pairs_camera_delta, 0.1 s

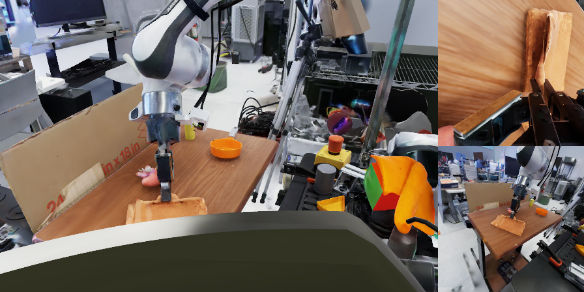R -112 105 721, 6 99 -12, 8 -13 -99, 9. Camera 475, 0 -88 -48

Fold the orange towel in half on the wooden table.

position x=+0 y=+0 z=+0 grip=-6
